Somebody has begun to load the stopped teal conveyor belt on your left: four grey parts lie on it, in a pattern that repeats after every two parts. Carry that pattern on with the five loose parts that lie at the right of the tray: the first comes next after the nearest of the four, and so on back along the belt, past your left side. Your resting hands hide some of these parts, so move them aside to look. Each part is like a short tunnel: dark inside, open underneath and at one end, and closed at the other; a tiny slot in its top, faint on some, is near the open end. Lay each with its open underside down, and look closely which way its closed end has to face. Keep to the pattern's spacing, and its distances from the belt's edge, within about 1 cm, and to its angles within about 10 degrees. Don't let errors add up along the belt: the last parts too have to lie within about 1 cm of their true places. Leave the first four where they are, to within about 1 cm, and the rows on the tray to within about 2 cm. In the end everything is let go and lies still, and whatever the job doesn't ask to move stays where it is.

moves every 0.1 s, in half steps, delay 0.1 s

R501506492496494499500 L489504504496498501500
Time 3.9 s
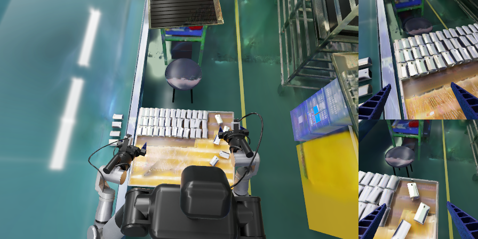C570 R576779349492557581599498512104e582776243 L441782327526559577595498470104e417754212

R501514484494486499500 L478506508493496503500
R506518481492484499500e568486484 L472506511493496503500
R508520479492486499500e576482483 L472506511491496502500
R506514487494490497500 L480504509494498501500
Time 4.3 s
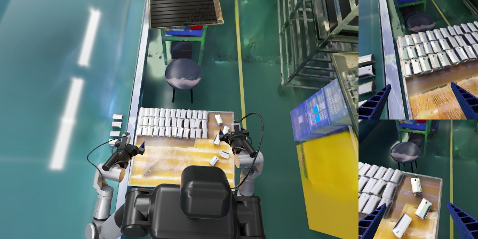C570 R576782346484561578598498521104e589775242 L437784328523563574596498472104e414754214

R503514486494490499488 L482502509496498501500
R501514482492486499488 L476506510493496503500
R506518479491484496493e540484491 L472506511491496502500
R506518479492484497500e538484491 L472508511491496502500
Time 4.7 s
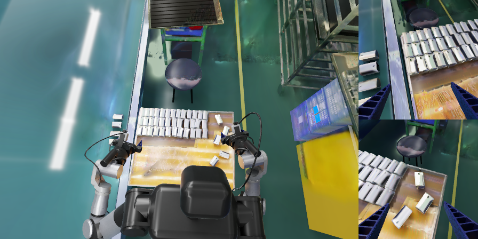C570 R576784343478565573595498531093e596772240 L433785330521567572596498474104e411753218

R506514487496490499500 L480504509495496503500
R506514487494490499488 L482504507495496503500
R505514483492486497488 L478508508492496501500
R506518481492486497494 L474508511492496501500
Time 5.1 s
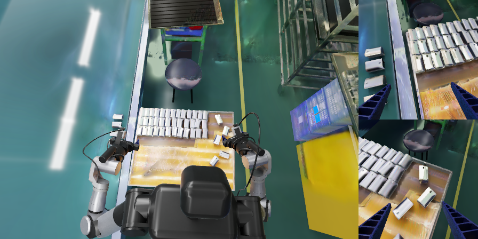C570 R577787339472568568592498540085e602770239 L428786331517570569597499477104e409751222

R504518480492484497500 L474508511491496502500
R504514487494490497500 L484506507494498501500
R506512487494490497488 L482506507494498501500
R504516480494486497488 L476508508491498502500
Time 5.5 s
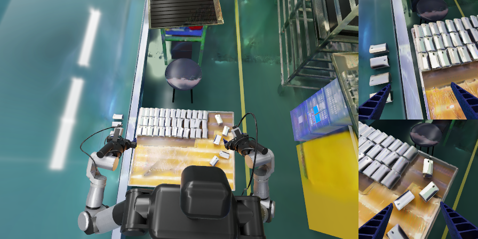C570 R577790336467571562587498549079e605768238 L424787333515574566598499479104e406750227

R506518479492486497493 L474508509491496502500
R504518478492484497500 L476508510492496501500
R504512487494490497500 L484506507494498501500
R504512487494490497494 L482506507494498501500
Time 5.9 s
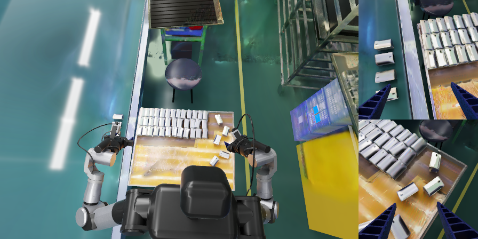C570 R577793332462575555581498558070e608766238 L419788335513577562598499481104e404747231

R501514482495486495494e525482498 L478508508492496501500
R504516480493484495500e529480499 L474508509491496502500
R504520478493484495500 L474508509491496502500
R503514486494490497500 L482506507494496501500
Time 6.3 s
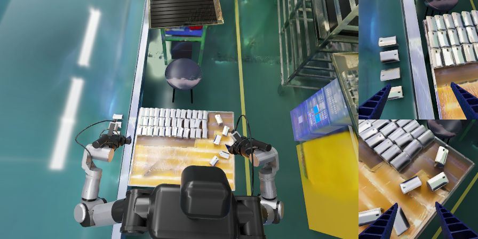C570 R578796329460578548575498566065e612764238 L414790337510581558599499483104e402746235

R501512486494488497500 L482504507494496501500
R501516482495484495500 L478506508492496501500
R504518480495484495500 L474508509492496501500
R504518478493484495500e522480500 L474510509492496501500
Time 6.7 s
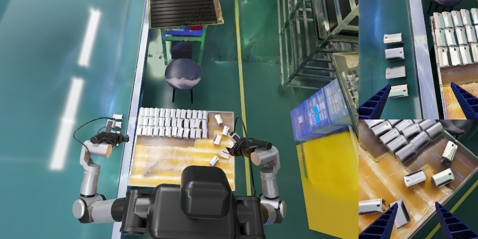C570 R578799326458581541568498573065e615762238 L410791339508584554599499486104e401744239

R503512484494490497500e522480500 L483506505494498501500
R503512486497490495500 L482504507494498501500
R502516480495486495500 L478508508491498502500
R502518478493484495500 L474508509491496502500
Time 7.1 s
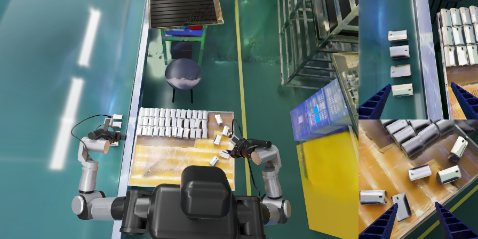C570 R579802322457584534560499580065e618759239 L405792340506587550599500489104e400742244

R504518480495484493500 L474508509492496501500
R503512486497488495500 L482504507494498501500
R501510486496490497500e516484501 L484504507494498501500
R501512484497488495500e518480501 L482506507494498501500
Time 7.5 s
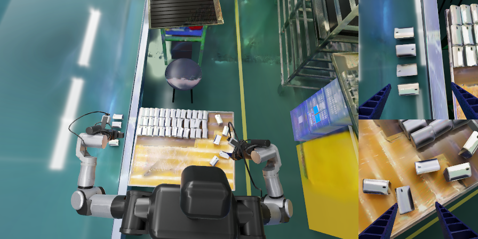C570 R579805319457586528553499585065e619757239 L401793342505589546600500491104e399740248

R503514484497488495500 L480506507494496501500
R501512484497488495500 L483506505494498501500
R503510486497490495500 L485504505494498501500
R502510488497490495500 L485504505
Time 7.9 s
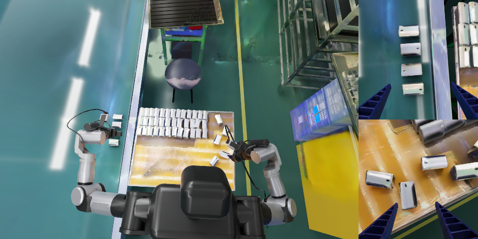C570 R580807316458588523546499589065e622755239 L397795343503591542600500493104e399739252

R501508492498494498500 L489502504496498499500
R499506492498494498500 L491504502
R501506492498494498500e514484503 L491502504496498501500
R501506492498494498500e516482503 L489504502
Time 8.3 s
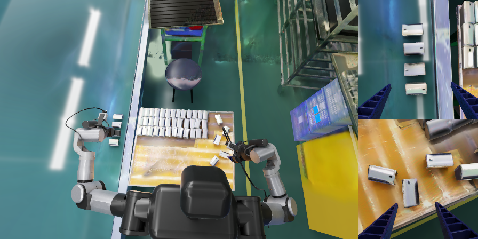C570 R580808314459589519541499591065e622754240 L395795344503592540600500494104e400738255

R501506492498494498500 L489502504
R499506492498494498500 L489502502496500499500
R501506494498494498500 L491500504
R501506494498494498500 L491502504496498501500
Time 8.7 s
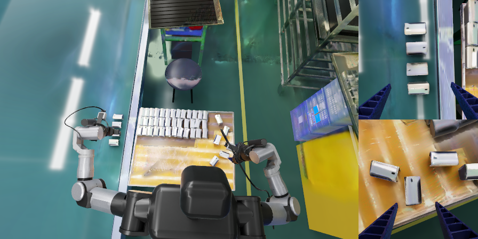C570 R580810313459590517537499593065e624752240 L393796345502592538600500494104e400737257

R501506492498494498500 L491504502
R501506492498494498500 L491502502
R501506492498494498500 L489502502498498500500
R501506494498494498500e511486504 L491502504496498499500
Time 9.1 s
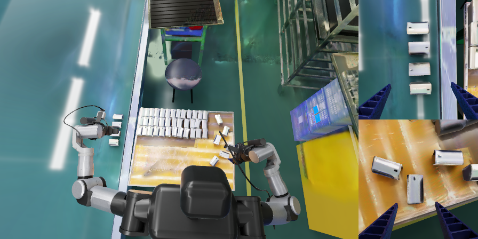C570 R580811311460590514533500594065e625752240 L391796345502593536600500496104e400736259

R501506494499494496500e511484504 L491502502
R501504494 L492502501498500502500
L496500501
hold
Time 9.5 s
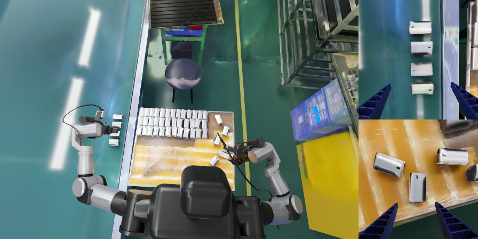C570 R581812310461591512530500595065e626750241 L390797346502594535600500496104e401736261

hold
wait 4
R498512502 L503498494500492500500
R495524505500504500500 L508496491500484500500
R493528505 L512494490500484500500
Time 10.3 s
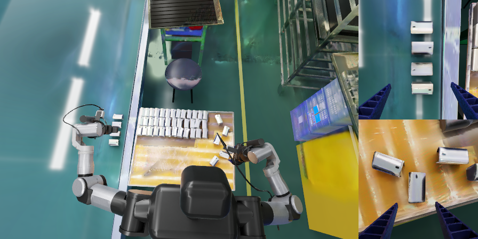C570 R581813310462592513531499595065e626750241 L390796346500594535600500501104e401736261

R493528503500504502500 L514494490500484500500
R493524503500504500500 L512496492500488500500
R491524502 L514496490502486498500
R487526504 L517494487502480498500
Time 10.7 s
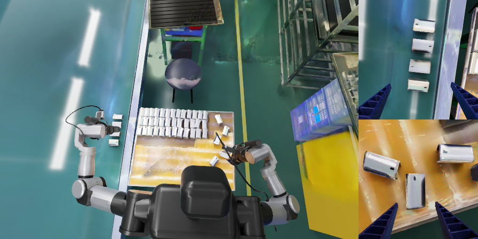C570 R580818311462592514534499594065e624753241 L392795344496594534599500512104e400736259

R485526503e497502508 L519492485500478500500
R487520502e501498508 L514494490500484500500
R493518503498500500484 L516494489502482500500
R493518505500500500484 L519492483502474500500
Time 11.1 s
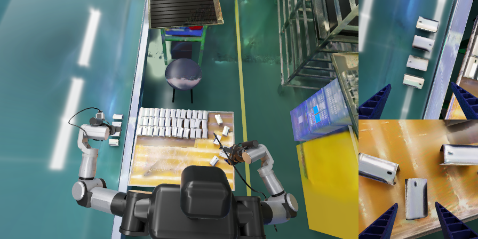C570 R577823312462592514534500594062e623754241 L395793341490594534596501526104e400738257

R491516504500500502492 L521492486500478500500
R494508501500500502477 L521490486500476498500
R496502499500500500477 L523490484502472498500e493486495
R498500500500500500487 L521490488502478500500e489480496
